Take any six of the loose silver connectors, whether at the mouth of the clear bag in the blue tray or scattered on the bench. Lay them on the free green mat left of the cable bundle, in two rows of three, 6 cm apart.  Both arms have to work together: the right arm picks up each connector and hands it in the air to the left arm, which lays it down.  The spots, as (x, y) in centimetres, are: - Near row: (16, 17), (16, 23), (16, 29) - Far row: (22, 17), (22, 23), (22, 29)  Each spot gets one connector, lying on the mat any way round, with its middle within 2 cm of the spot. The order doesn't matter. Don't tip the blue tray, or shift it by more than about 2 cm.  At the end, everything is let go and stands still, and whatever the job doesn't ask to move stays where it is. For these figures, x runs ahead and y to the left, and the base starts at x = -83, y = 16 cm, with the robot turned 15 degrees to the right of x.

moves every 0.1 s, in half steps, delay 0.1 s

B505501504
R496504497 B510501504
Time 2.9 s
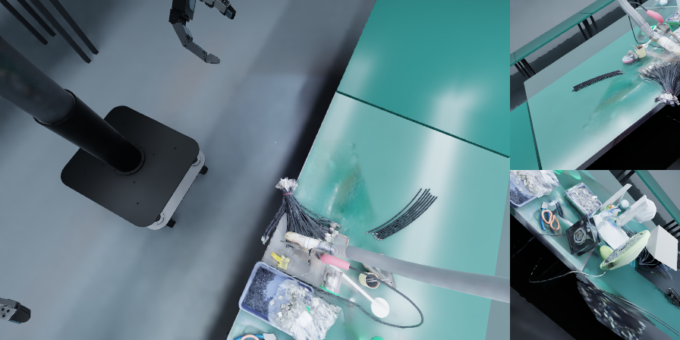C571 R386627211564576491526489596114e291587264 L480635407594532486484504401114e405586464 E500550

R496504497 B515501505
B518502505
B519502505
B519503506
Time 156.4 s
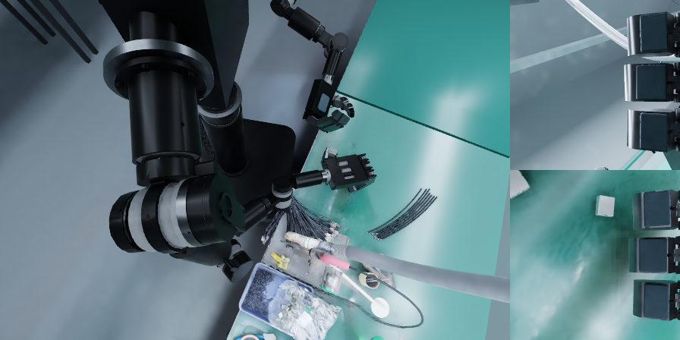C571 R581726322492600497411494545035e473672256 L586692363569448450435485426024e528670477 E500550

R500506500
R500506500
R500504498
R500504500
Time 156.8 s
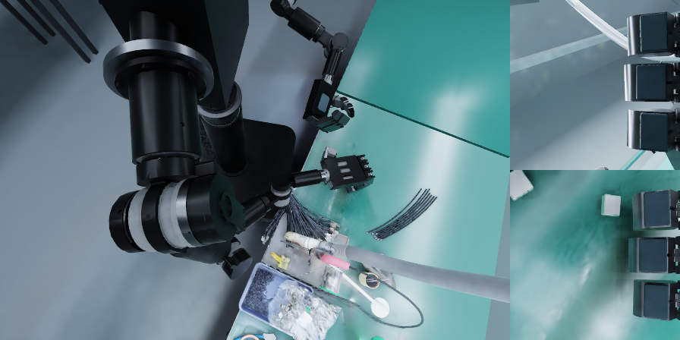C571 R581727322492600497412495546035e472673258 L586692363569448450435485426024e528670477 E500550

R500504500
R500504500
hold
R500504500
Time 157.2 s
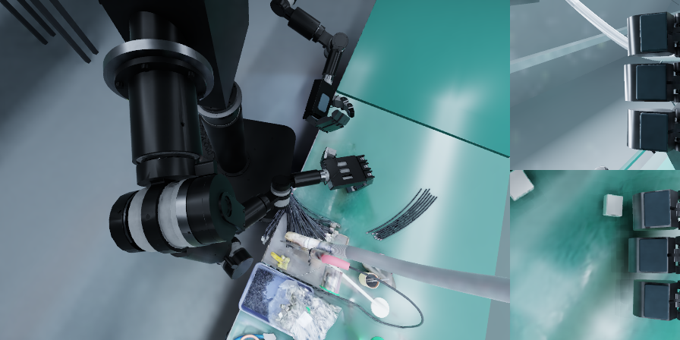C571 R581728322492600497412495546035e473673257 L586692363569448450435485426024e528670477 E500550

R500504500
R500504498
R500504500
R500504500
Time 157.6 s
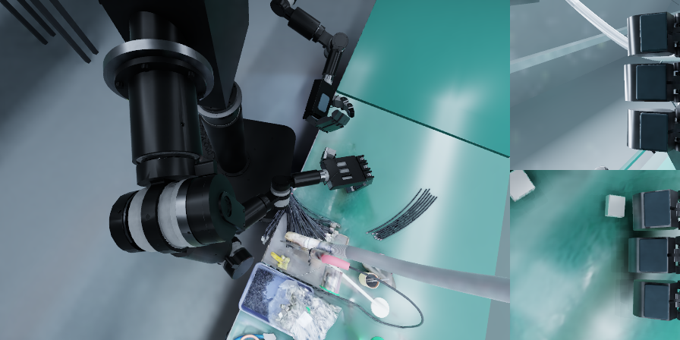C571 R581728322492600497412495546035e473673257 L586692363569448450435485426024e528670477 E500550

R500500500
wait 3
R498500500
R496500501
R492500500502506500500
R485498499502512500500
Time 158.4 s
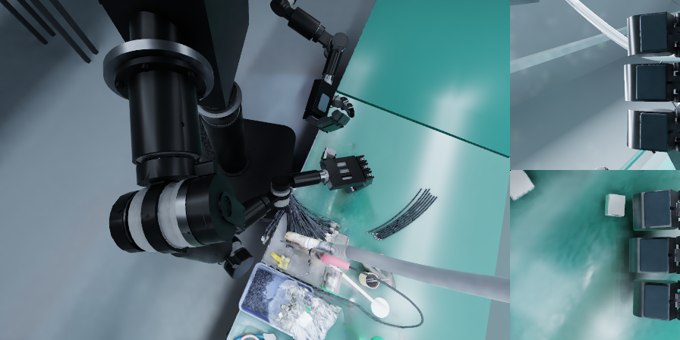C571 R581728322493600497412495547035e472673259 L586692363569448450435485426024e528670477 E500550

R482498502500526500500
R480500504500540502500
R478500511502546502500
R478500511502548500500
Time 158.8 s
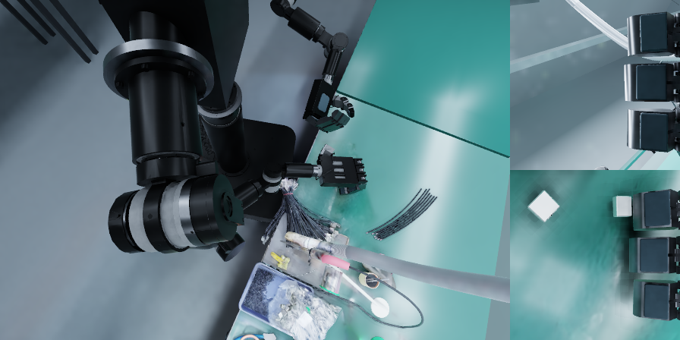C571 R577728321492600499425494566035e468672272 L586692363569448450435485426024e528670477 E500550

R478498513500548500500
R480498514500550500500
R485496515502542500500
R489494515500532500500
